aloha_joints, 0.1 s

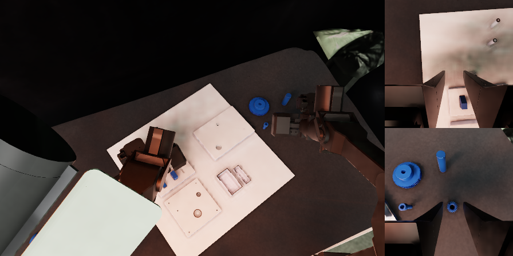R joints -24 98 54 -14 0 0, 367 -411 49, 48 -21 -85, -40 -92 0, 32. L joints -35 117 82 -38 -17 -44, 393 34 46, 40 7 -91, 19 -98 1, 29. Camera 151 -6 778, 39 -14 -91, -36 -93 -1
[-0.610, 2.041, 1.439, -0.660, -0.295, -0.764, 0.33, -0.411, 1.713, 0.941, -0.242, 0.001, 0.002, 0.37]

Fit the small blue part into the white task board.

[-0.450, 1.976, 1.322, -0.531, -0.212, -0.527, 0.33, -0.411, 1.713, 0.941, -0.242, 0.001, 0.002, 0.37]
